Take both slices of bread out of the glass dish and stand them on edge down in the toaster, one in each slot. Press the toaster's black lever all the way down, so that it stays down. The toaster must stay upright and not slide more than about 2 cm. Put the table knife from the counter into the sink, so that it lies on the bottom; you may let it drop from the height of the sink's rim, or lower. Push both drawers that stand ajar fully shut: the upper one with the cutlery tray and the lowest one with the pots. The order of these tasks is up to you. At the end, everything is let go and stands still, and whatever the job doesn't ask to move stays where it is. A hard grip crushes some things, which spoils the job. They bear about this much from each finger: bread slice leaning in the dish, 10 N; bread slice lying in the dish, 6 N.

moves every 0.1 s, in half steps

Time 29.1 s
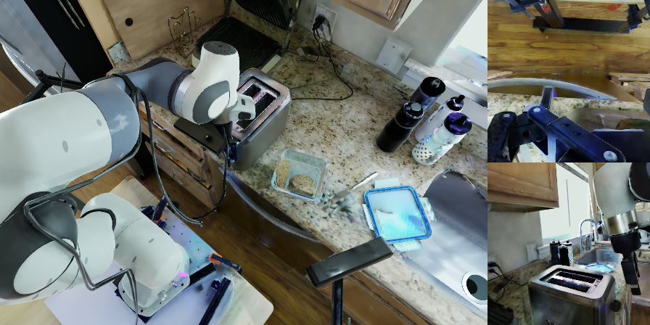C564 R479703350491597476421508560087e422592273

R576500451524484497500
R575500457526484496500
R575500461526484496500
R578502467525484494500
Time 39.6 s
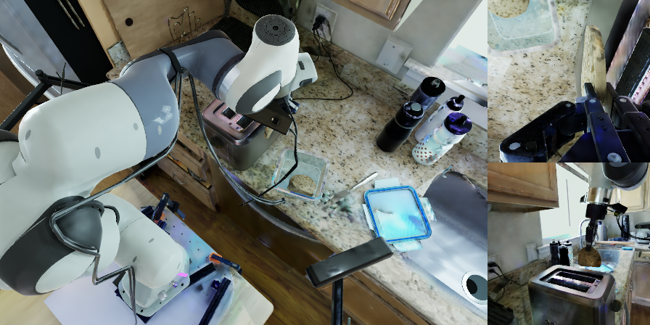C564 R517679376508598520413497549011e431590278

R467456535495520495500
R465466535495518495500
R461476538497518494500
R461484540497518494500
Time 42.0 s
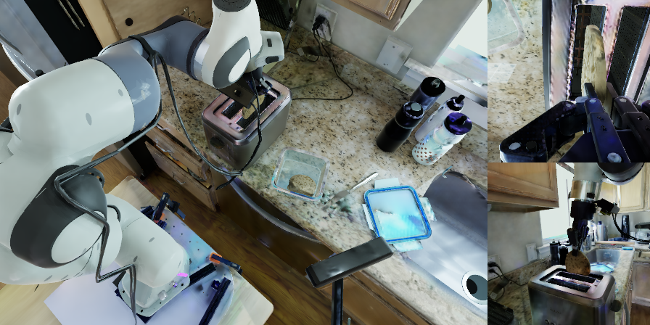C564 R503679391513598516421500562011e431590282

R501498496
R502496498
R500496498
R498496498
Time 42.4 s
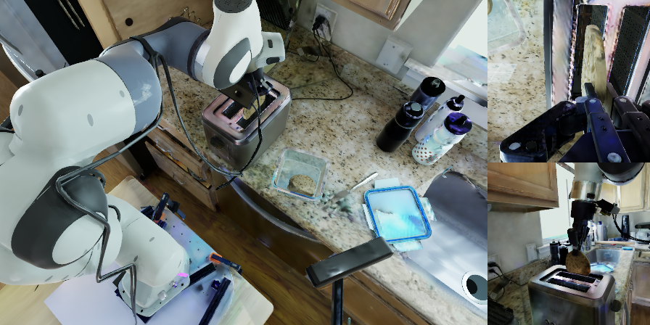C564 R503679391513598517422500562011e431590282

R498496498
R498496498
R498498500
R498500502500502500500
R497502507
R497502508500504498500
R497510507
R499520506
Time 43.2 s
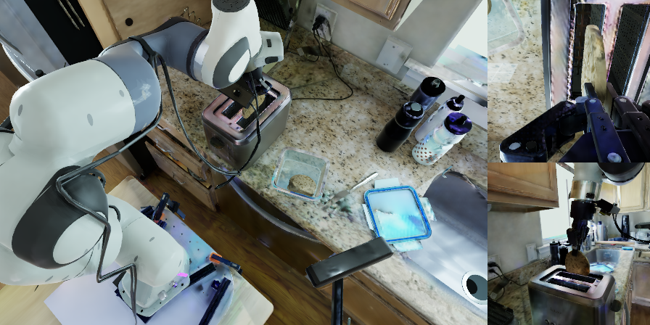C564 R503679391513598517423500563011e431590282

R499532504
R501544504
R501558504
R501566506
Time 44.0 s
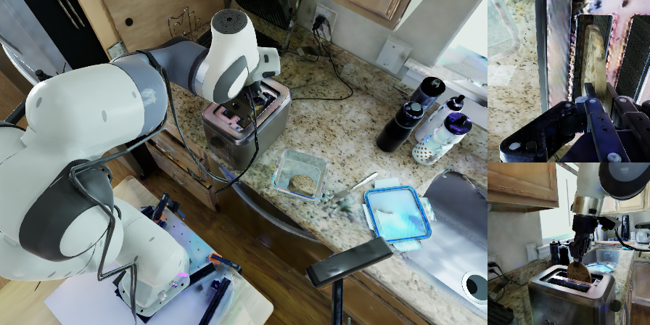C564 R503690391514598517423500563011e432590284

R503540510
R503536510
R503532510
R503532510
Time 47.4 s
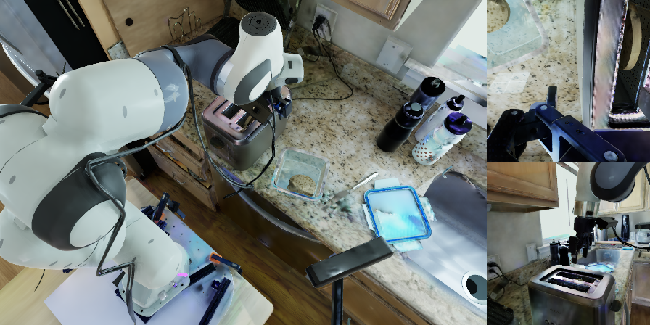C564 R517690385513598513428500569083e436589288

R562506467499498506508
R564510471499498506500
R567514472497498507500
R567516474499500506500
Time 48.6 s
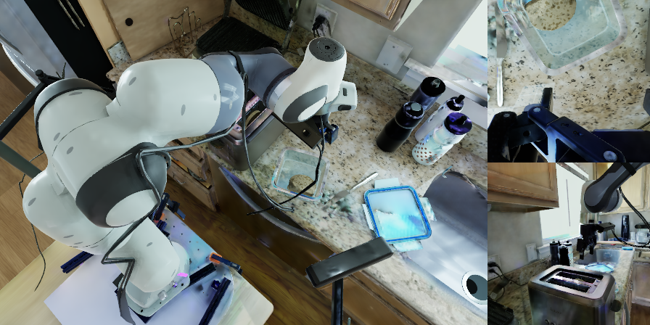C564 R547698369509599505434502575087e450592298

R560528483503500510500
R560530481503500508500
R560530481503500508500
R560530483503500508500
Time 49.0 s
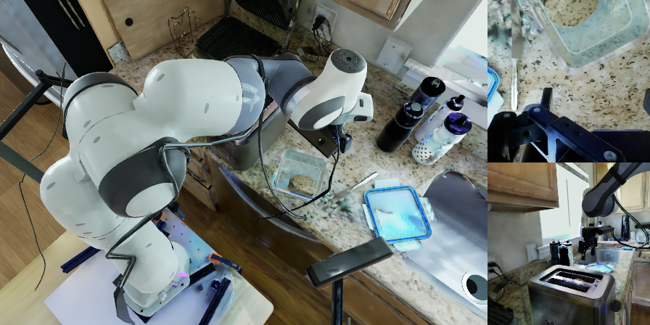C564 R556703364508600504436502577087e457594302

R560530483503500508500
R562530483503500508500
R562530483503502508500
R562530483503502508500
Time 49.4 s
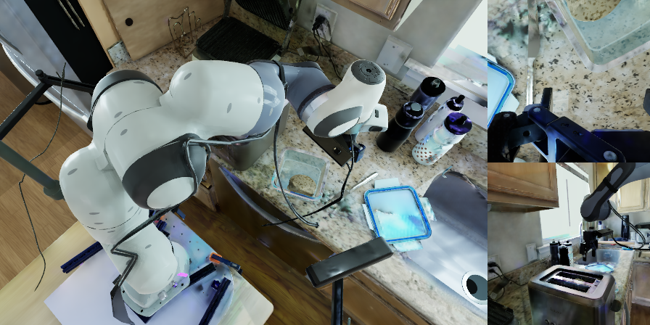C564 R565708359506600502439502579087e463597306

R562530485503502508500
R562530485503500508500
R564530485503500506500
R566530484503500506500
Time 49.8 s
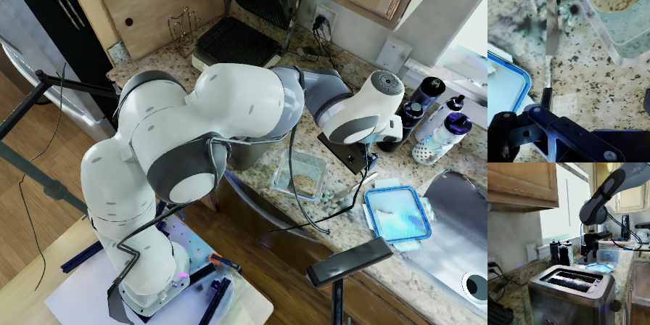C564 R574713355504600500441502581087e471601310

R564530485503500506500
R548520493505498505500
R544516494505498505500
R538512497505498505500
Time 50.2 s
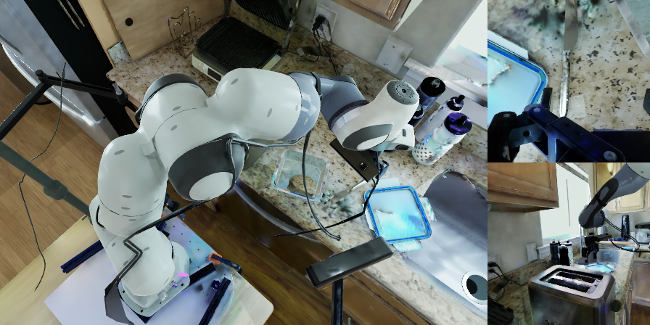C564 R582717351502600498443503582087e477605312

R536510497505498505500
R528506500507498503500
R526506500507498503500
R521506503507496503500
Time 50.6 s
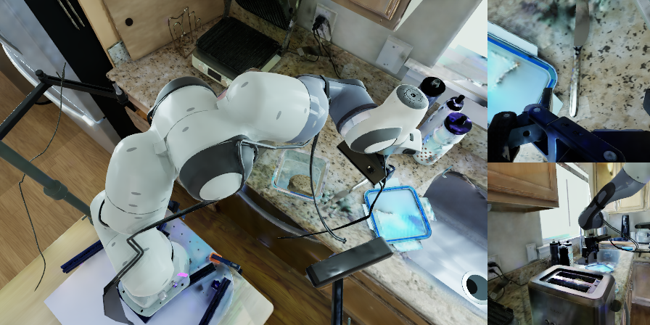C564 R586718350502600498444503583087e480608313

R519504503507496503500
R519502503507496503500
R519502503507496503500
R518502501507496503500
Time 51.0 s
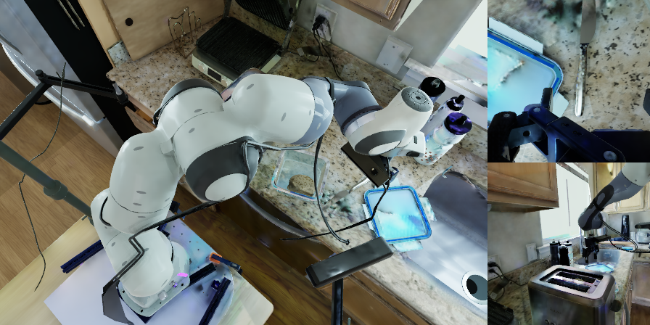C564 R588720348501600497445503583087e482610314

R517502504507496503500
R511500506507496503500
R507498509507496503500
R503496510506494501500
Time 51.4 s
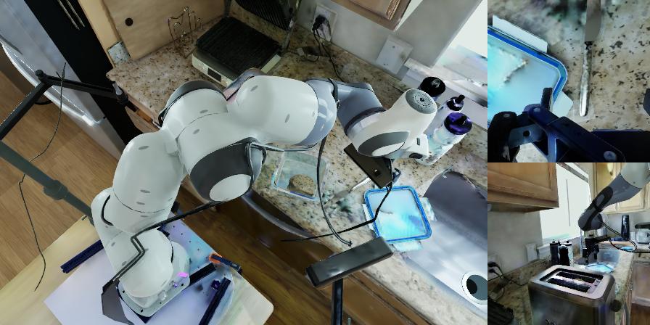C564 R590721348501600497445503584087e484611314

R501494510506494501500
R501494510506494501500
R501494510506494501500
R501496508506496501500
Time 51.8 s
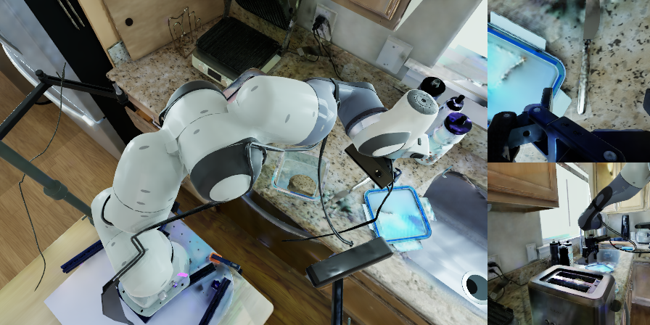C564 R590720348500600499444501583087e484611314

R499498506
R499500504
R499500504
hold
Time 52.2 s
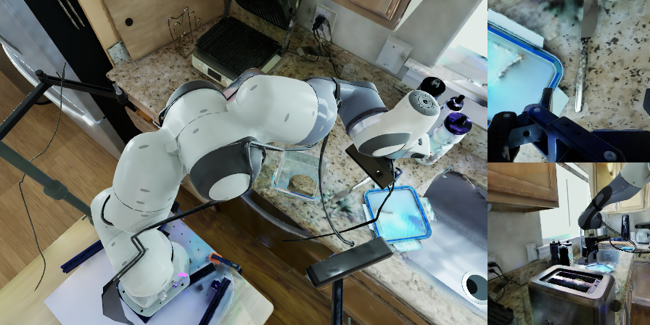C564 R590720349500600500443500582087e484611314

hold
hold
hold
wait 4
R514508510500500500460
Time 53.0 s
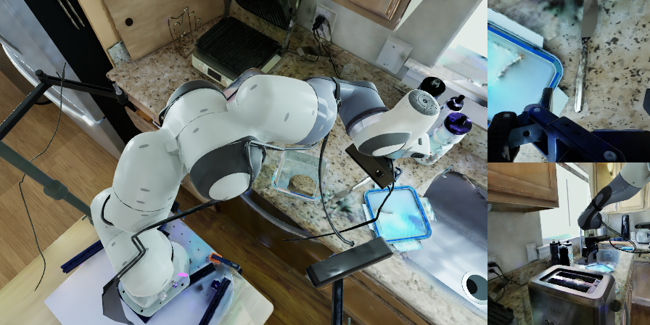C564 R590720349500600500443500582087e484612315

R529518518500502500460
R544528528500502500460
R555534532500502500460
R560538536500502500472
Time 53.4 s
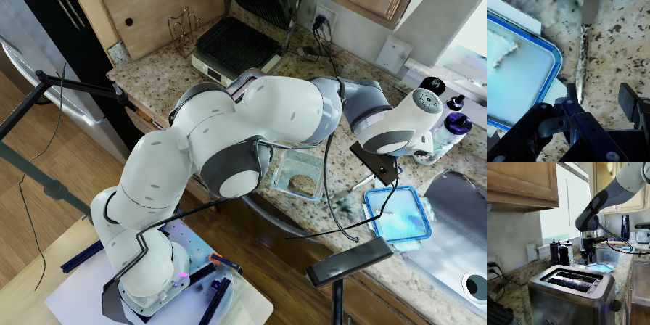C564 R595723353500600500443500582037e488616317

R564538535500504500482
R564536535
R564536535
R555542531502506500500
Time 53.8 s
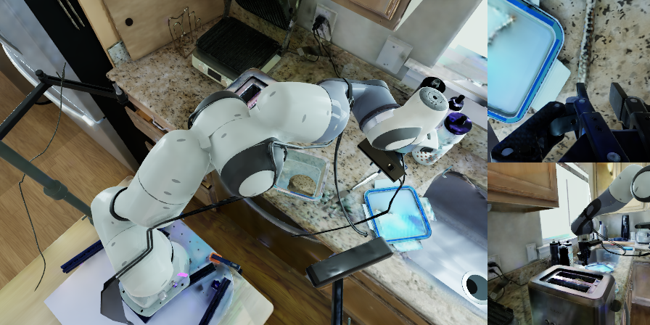C564 R603728357500600499442501582027e494626321

R548550525502508500500
R533560516502508500500
R522560509502508502500
R513546504502508500500
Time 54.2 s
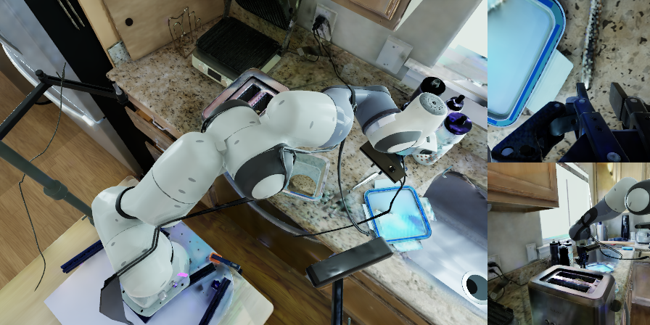C564 R606736359499600499442501582027e499633322

R510536503502508500500
R511528505504508497500
R511524505504508497500
R511522505503508495500
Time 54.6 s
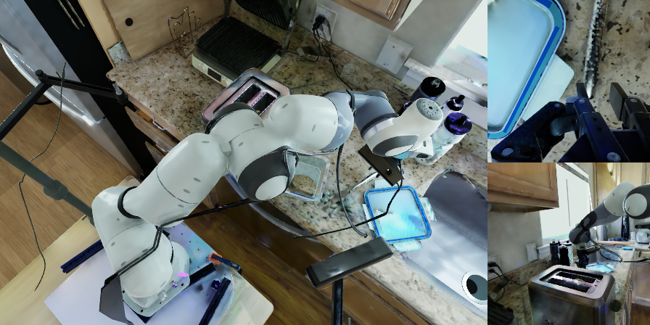C564 R606742359498600498442501582027e500637323

R510516503503508495500
R511516505503508495500
R508516503504508497500
R509514505504508497500
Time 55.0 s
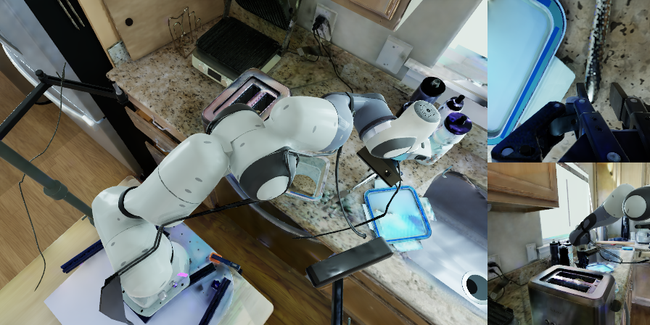C564 R606745359498600498442501582027e501638323

R509514505506508497500
R511514505505508495500
R511510505505508495500
R510506503504506497500
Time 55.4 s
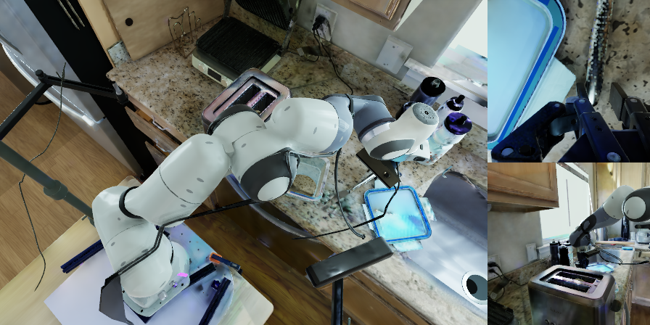C564 R606747359499600498442501582027e501639323

R508502503504506497500
R508500503504506497500
R508498503504506497500
R508500503504506497500
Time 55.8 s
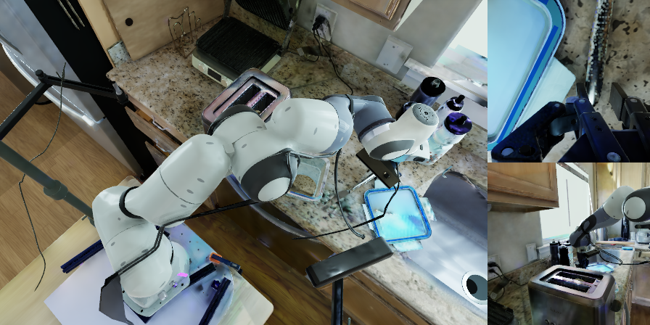C564 R607747360499600499443500582027e501639323

R508500501504506497500
R506500499
hold
hold
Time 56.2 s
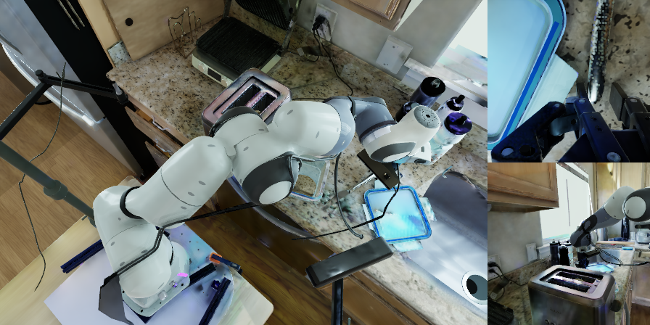C564 R608747360499600501445499583027e502639322

hold
hold
hold
hold
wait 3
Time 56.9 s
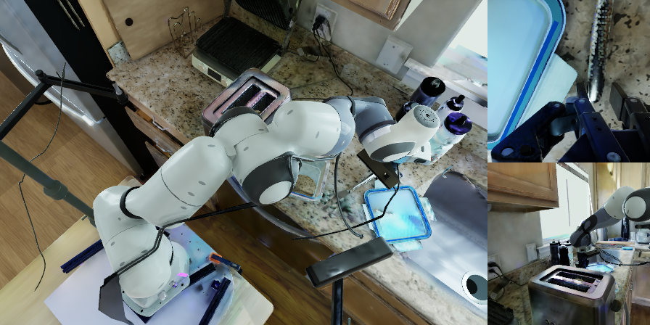C564 R608747360500600501445499583027e502639322

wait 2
R492498497
R487498494
R487498494
R487498494
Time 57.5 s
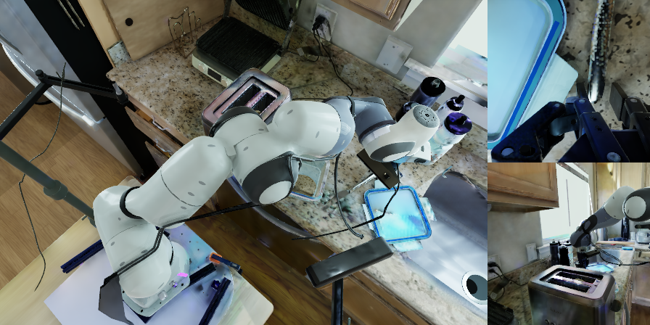C564 R608747360500600500445500583027e502639322

R487498494498500500473
R487498494498500500473
R487498494498500500475
R489500495500500502484
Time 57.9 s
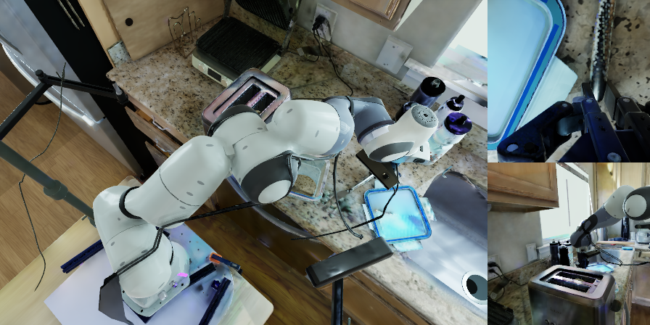C564 R607747359500600500445500583016e501638322

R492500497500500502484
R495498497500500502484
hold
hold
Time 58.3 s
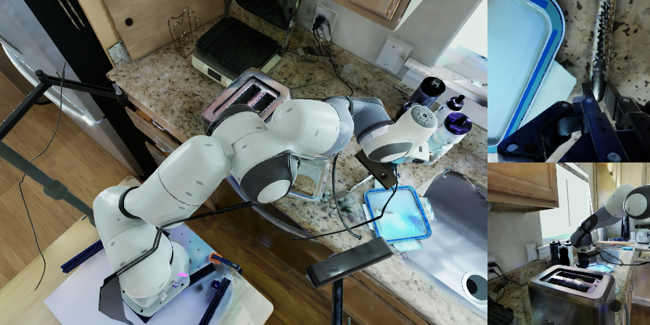C564 R606747359500600500445500583016e501637322

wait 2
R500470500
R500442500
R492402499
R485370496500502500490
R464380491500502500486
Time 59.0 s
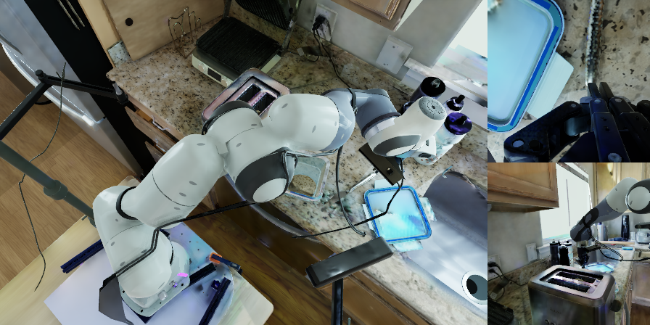C564 R606735359500600501445499583002e498631321

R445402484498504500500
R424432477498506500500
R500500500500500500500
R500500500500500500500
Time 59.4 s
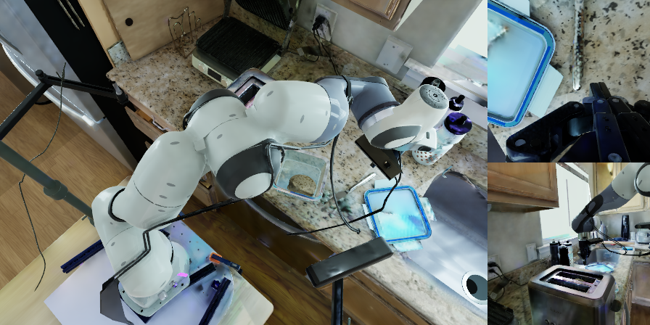C564 R599725358498600501446498584000e492621319

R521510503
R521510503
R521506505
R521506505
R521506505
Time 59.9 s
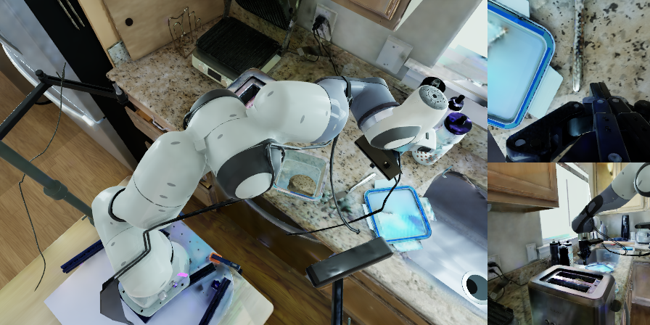C564 R599725357498600501446498584000e492622319

R522524499499498496527
R523542493499496496527
R523558489499496496525
R520568485499494496513
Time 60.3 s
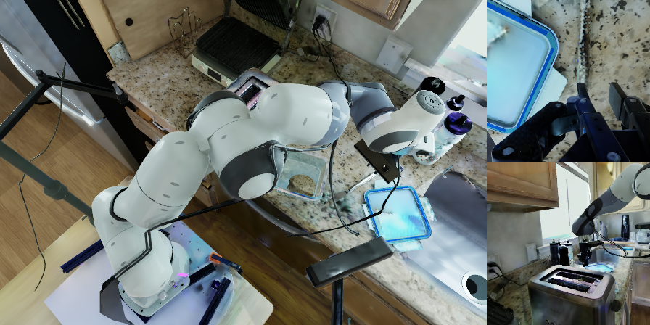C564 R600730356499600500447499585026e494624319

R516572488499494496500
R513566492499492496500
R508550497502494498500
R506540501502494498500
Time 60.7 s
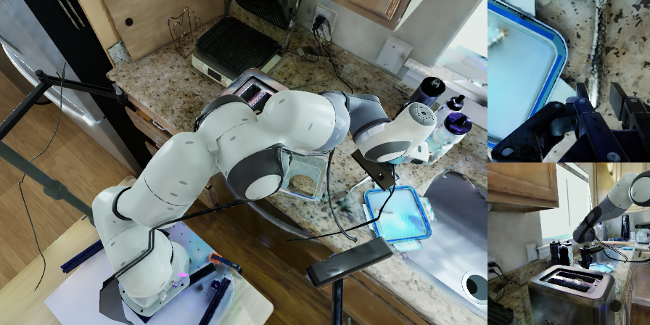C564 R601740354500600499446501584027e496628320

R507530503502494498500
R507526505504494499500
R507524505504494499500
R507520505504494499500
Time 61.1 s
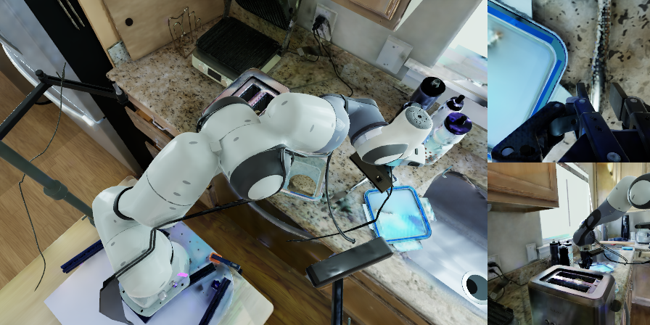C564 R601744354500600498446501584027e497629321

R509520505504494497500
R509520505504494497500
R509518505504494499500
R507518505504494499500
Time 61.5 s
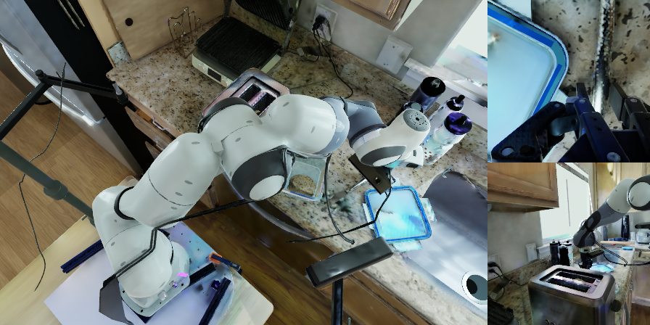C564 R601746354500600498446502584027e498630321

R507516505504494499500
R509512505504494499500
R509508505504494499500
R509508505504494499500
R509508505504496499500
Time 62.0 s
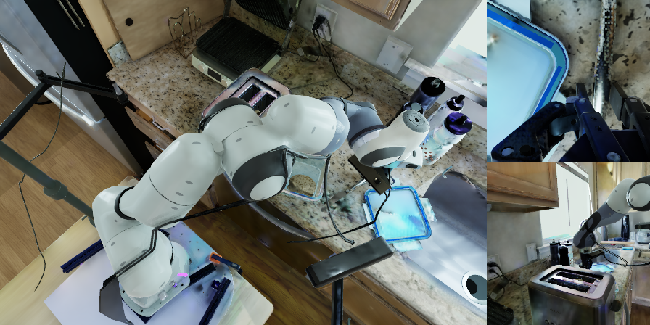C564 R601747354500600498446502584027e498631321

R509508505504496499500
R509508505
R507508505
R507508505
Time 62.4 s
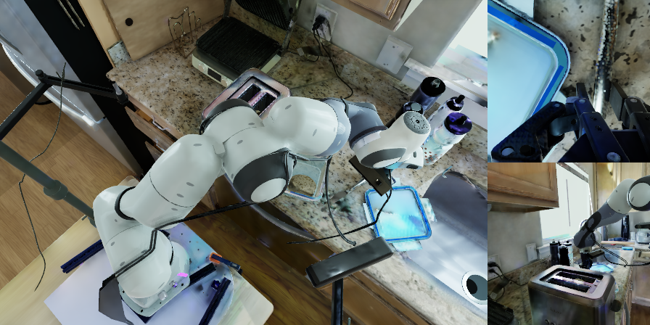C564 R602747355500600500444500583027e498631320

R505508505
R505508503
R503508504
R503508504
R500508502
R500508502
R500508502
R500508502
R500508502
R500508502
R500508502
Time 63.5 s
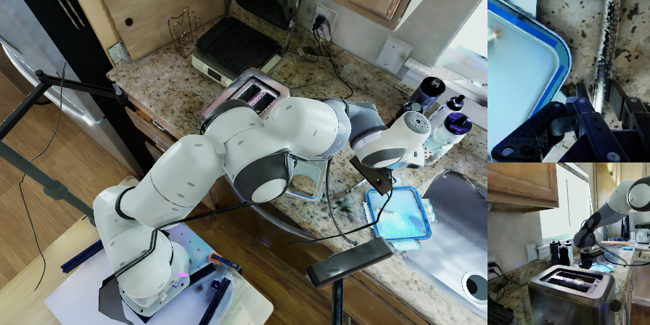C564 R602747355501600500444501583027e499631320

R497508505
R495510509
R495510507
R495510507
R495510507500502502473
R495510507500502502473
R495510507500502502475
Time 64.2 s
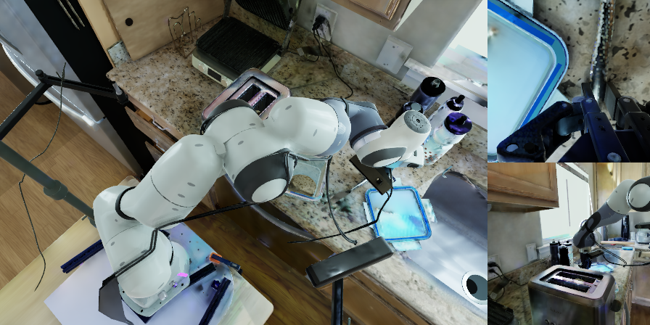C564 R602747356501600500444500583016e499631320

R494510501498502502483
R494510501498502502483
R494510501498502502483
R494510501
R494510501
R494510501
R494510501
R494480501
R494452501
R486410500
R478368499498504502490
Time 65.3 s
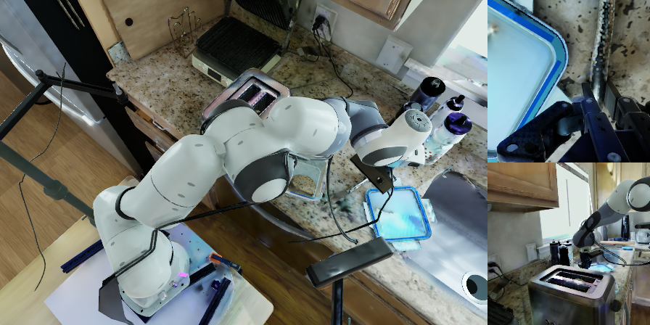C564 R603745356501600501444500583016e498630320

R455358494498508502490
R430360488498510502490
R390368479496516503490
R394404477494516503490
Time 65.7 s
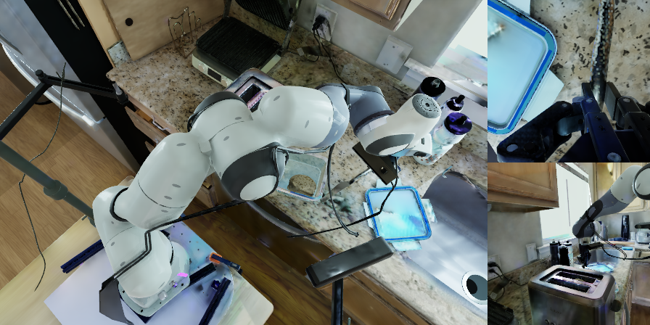C564 R599730358501600503446498584016e493622318

R368404470494518503490
R372414468494518501490
R378418465494518501490
R378422463496518499490
